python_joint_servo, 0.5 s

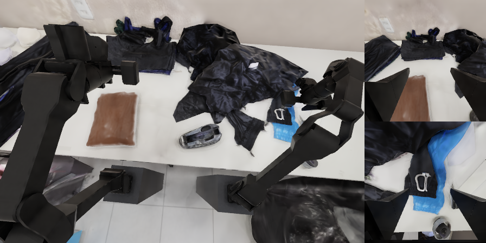R joints -33 132 122 -79 0 -32, 375 -478 80, 1 -1 -100, -2 -100 1, 86. L joints 1 70 75 -44 0 1, 354 235 286, 78 1 -63, 0 -100 -1, 86. Camera 39 -2 667, 36 2 -93, 9 -100 1
right.servo_j([-0.583, 2.308, 2.125, -1.380, 0.007, -0.563])
right.gripper.move(0.086)
left.servo_j([0.009, 1.217, 1.307, -0.767, -0.004, 0.016])
left.gripper.move(0.086)

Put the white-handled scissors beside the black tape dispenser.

right.servo_j([-0.569, 2.289, 1.981, -1.249, 0.007, -0.502])
right.gripper.move(0.081)
